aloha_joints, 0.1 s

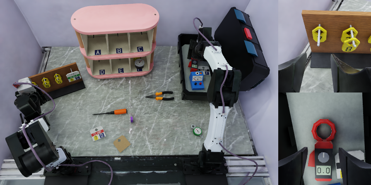R joints -2 130 112 -34 6 7, 571 -334 99, 63 -12 -77, -19 -98 0, 53. L joints 33 74 19 41 10 2, 324 487 130, 90 39 -20, 40 -92 0, 41. Camera -185 13 961, 52 -3 -85, -2 -100 2
[0.584, 1.298, 0.333, 0.718, 0.168, 0.038, 0.47, -0.038, 2.271, 1.949, -0.589, 0.103, 0.119, 0.62]

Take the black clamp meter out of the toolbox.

[0.584, 1.298, 0.333, 0.718, 0.168, 0.038, 0.48, -0.040, 2.293, 1.930, -0.550, 0.107, 0.124, 0.62]
